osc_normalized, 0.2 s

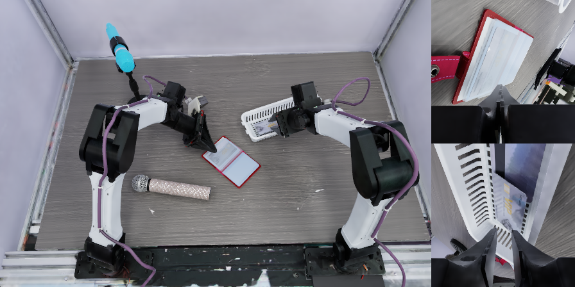R 411 -156 52, 52 18 -84, -79 -28 -55, 16. L 337 39 40, -9 -79 -61, -4 -61 79, 0. Camera -166 14 960, 49 2 -87, -1 -100 -2

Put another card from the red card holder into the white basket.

[0.000, -0.001, 0.003, 0.000, 0.000, 0.000, 0.60, 0.001, 0.001, -0.002, 0.004, -0.002, 0.001, 1.00]
